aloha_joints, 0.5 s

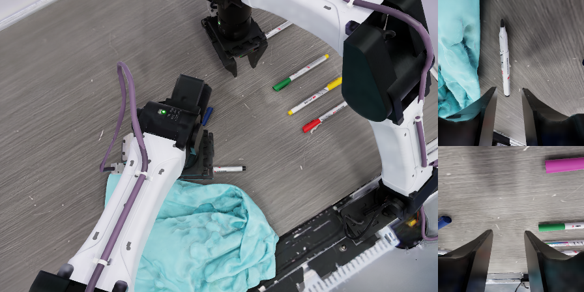R joints 14 129 108 -71 0 19, 379 -198 60, -4 -1 -100, -8 -100 1, 38. L joints -49 124 98 -66 2 -107, 249 -34 51, -5 0 -100, 86 -51 -4, 30. Camera 146 0 759, 16 -10 -98, -53 -85 0
[-0.847, 2.171, 1.718, -1.151, 0.027, -1.876, 0.34, 0.237, 2.248, 1.884, -1.244, 0.009, 0.324, 0.43]

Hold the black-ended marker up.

[-0.847, 2.171, 1.718, -1.151, 0.027, -1.876, 0.35, 0.247, 2.093, 1.712, -1.149, -0.025, 0.829, 0.44]
